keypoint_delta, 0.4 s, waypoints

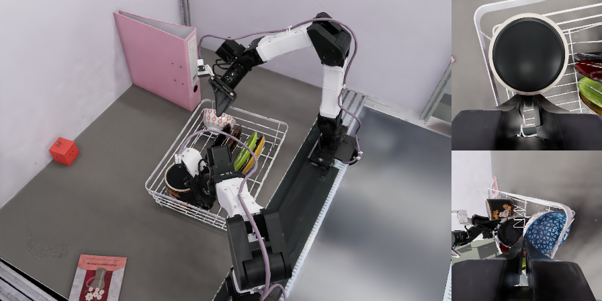R -24 900 894, -64 55 -53, 14 76 63, 4. L -72 938 602, -56 71 43, 58 -3 81, 19. Camera 1031, 0 78 63, 100 0 0

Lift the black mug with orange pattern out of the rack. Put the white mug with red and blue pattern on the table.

R517462511493476491488471484 L501424498491504483513503513
